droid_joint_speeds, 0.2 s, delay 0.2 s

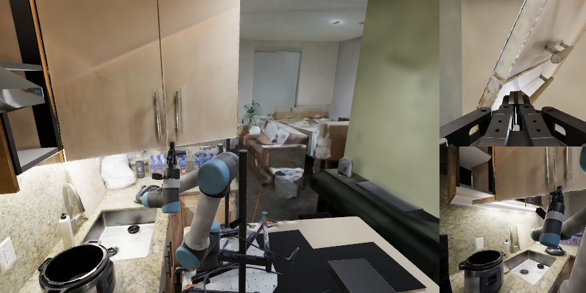R joints -215 -107 138 -287 -114 211, 157 -69 743, -6 -46 89, 11 88 46, 1. Camera 91 998 1042, -14 -95 -28, -99 15 0

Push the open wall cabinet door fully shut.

[-0.22, 0.28, -0.21, 0.42, 0.10, 0.67, 1.00]
